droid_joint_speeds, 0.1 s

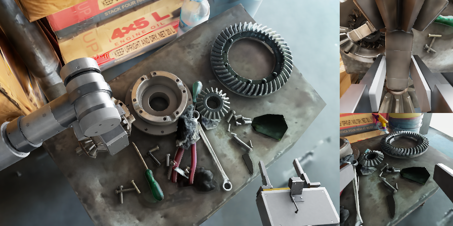R joints 61 -74 -77 -120 28 24 -7, 366 -408 179, 93 1 -37, 0 -100 -3, 80. L joints -134 -114 149 -69 -29 110 -12, 465 4 203, -1 1 -100, -84 -54 0, 23. Camera 246 -88 938, 33 -8 -94, -7 -100 6

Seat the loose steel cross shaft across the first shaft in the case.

[0.00, 0.00, 0.00, 0.00, 0.00, 0.00, 0.00, 0.01, -0.18, 0.12, 0.06, 0.76, -0.18, -0.71, -0.78, 1.00]
